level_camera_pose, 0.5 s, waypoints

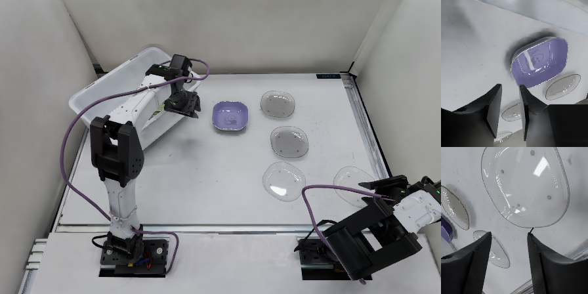R 439 765 290, 1 79 61, 24 59 -77, 39. L -105 712 568, 6 95 32, 30 -32 90, 23. Camera 856, -2 86 51, 100 2 0
R610691322501579561524559423039 L474678392506595532530468590023

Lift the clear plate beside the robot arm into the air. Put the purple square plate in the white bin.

R613695311492579560508561421038 L490686389505592538524462589023
